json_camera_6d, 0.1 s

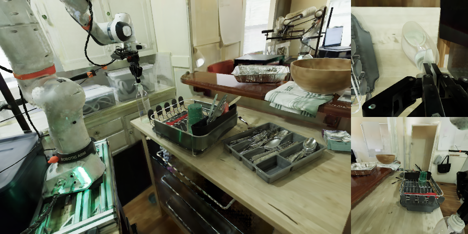R -224 -218 1033, 12 87 47, -63 -30 72, 4. Camera 496, -11 -89 -43
{"arm": {"position": [-0.224, -0.218, 1.033], "rotation": [-0.768, 0.387, -0.511, -0.628, -0.301, 0.717], "gripper": 0.004}}

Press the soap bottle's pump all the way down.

{"arm": {"position": [-0.222, -0.212, 1.033], "rotation": [-0.772, 0.352, -0.529, -0.625, -0.272, 0.732], "gripper": 0.018}}
